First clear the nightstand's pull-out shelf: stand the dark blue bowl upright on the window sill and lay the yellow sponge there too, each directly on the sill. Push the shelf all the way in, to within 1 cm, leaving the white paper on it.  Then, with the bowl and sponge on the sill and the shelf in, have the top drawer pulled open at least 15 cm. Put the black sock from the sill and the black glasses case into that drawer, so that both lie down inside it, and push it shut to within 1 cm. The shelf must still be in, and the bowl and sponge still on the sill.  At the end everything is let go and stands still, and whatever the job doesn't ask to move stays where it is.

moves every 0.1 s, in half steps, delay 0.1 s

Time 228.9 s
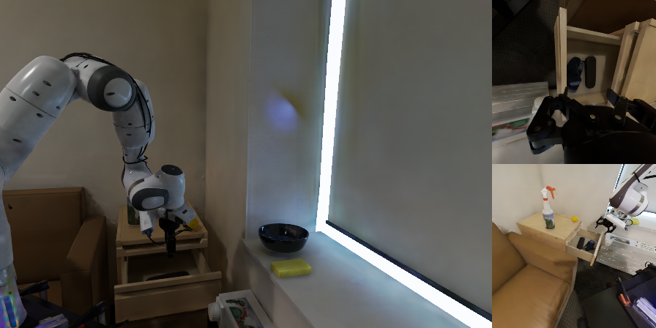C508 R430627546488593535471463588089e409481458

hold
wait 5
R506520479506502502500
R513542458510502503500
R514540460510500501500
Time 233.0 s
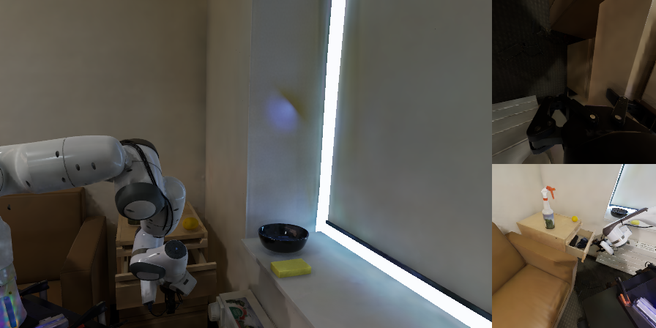C508 R427679550480583552474444579089e433538453

R478492606505506497500
R479492611505504497500
R481492601504504499500
R478492606
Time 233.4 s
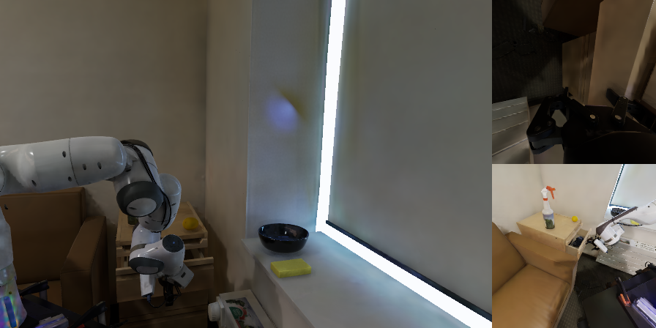C508 R424679562481583553473444578089e428540462

R478492606
R480492599
R484492591
R487492582
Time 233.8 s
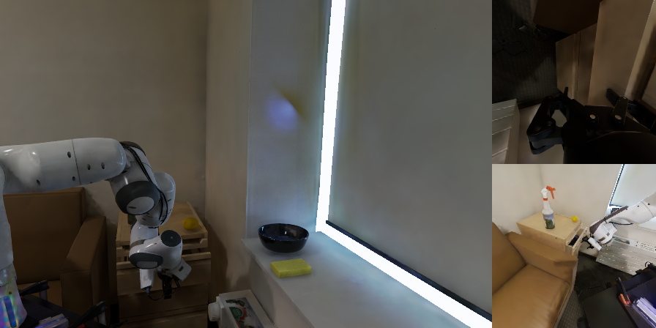C508 R420679574481582553474443578089e423542471

R492492567
R495492557
R497492549
R500492542
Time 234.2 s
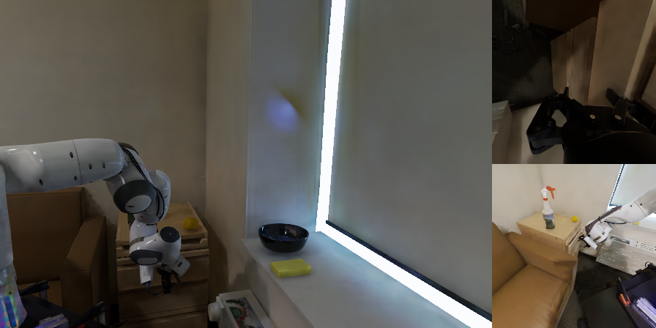C508 R417679581481582553474443578089e418543476

R499494537
R500494535
R498494533
R498494533
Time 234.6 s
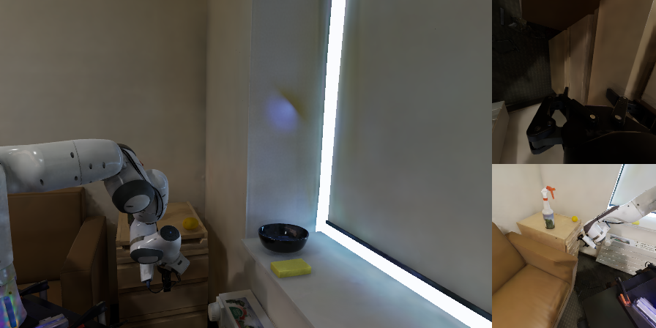C508 R417679583481582554474443578089e416544478

R498494533
R499494531
R499494525
R500494519
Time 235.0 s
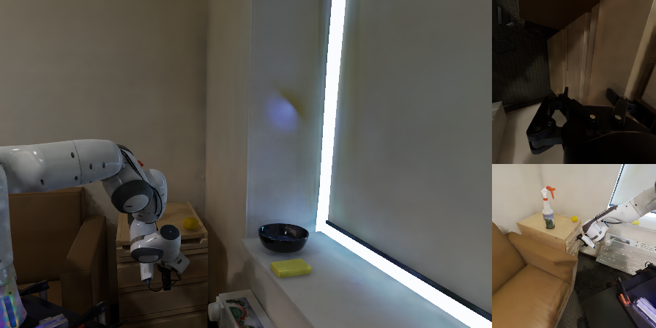C508 R416679586481582554474443578089e415544479

R502494515
R502494513
R502492513
R502494513
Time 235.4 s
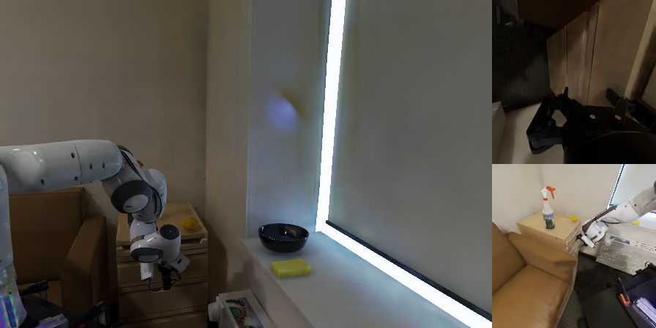C508 R416679587481582554474443578089e414545480

R500494513
R501494511
R500494508
R498494508
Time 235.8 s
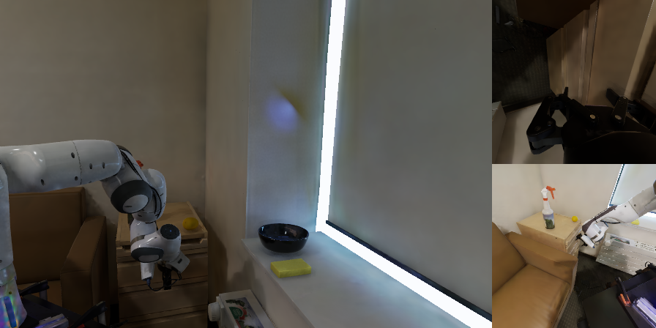C508 R417679587482582554475443578089e415544479

R498494508
R504488489
R512482468
R517470451
R521460431
R520444420
R516430419
R509416423501496496500
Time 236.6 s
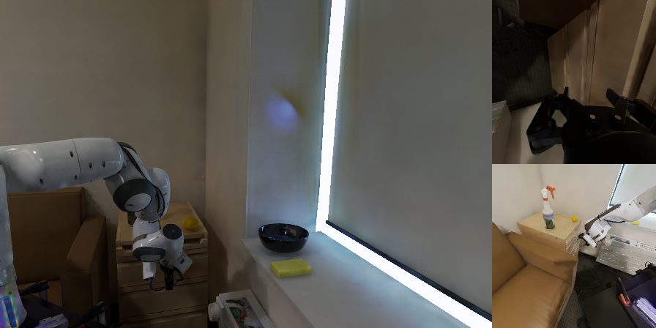C508 R421675582482582555478442579089e419540475

R503406428499494496500
R498408432499494496500
R497412434499494496500
R495434442499496496500
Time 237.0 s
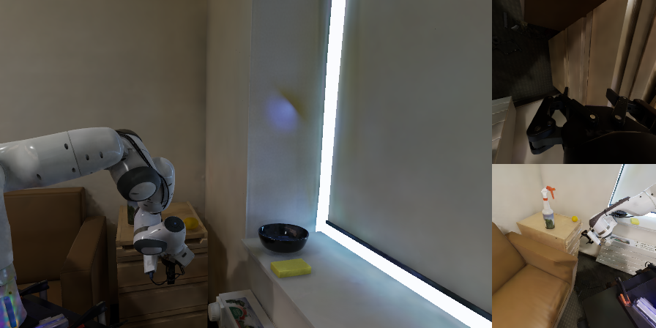C508 R423666577481581555477442578089e423532471

R492456450499496496500
R493474456497496495500
R492484464499498496500
R493486469
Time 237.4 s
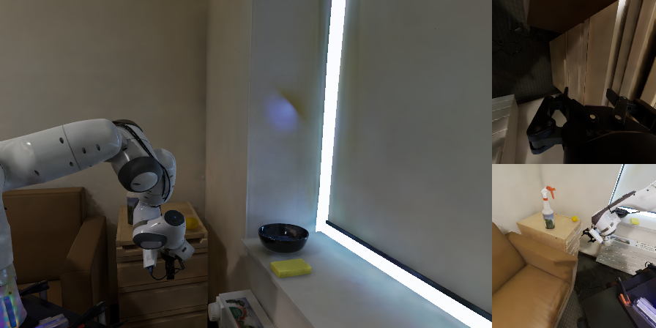C508 R423660574481581555477442578089e425526468

R497488470
R494488473
R490492478
R488496486
